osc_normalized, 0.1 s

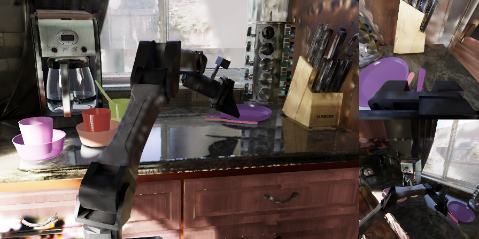R 473 -360 43, -7 -91 -41, -100 8 1, 15. Camera -456 -73 298, 96 -11 -27, -12 -99 0

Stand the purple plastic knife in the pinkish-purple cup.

[0.003, 0.003, 0.033, -0.006, -0.013, 0.002, 0.74]
